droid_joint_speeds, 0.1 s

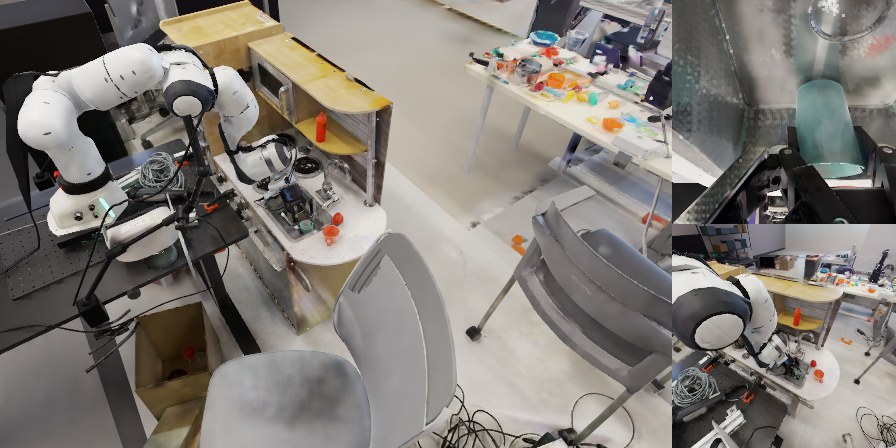R joints -18 71 9 -91 -91 130 152, 568 -219 -19, 4 -67 -74, 100 6 0, 46. Camera 96 -1190 1118, 36 59 -72, 85 -53 0

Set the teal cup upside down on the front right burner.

[0.03, -0.32, 0.01, -0.33, -0.04, 0.03, -0.72, 0.93]
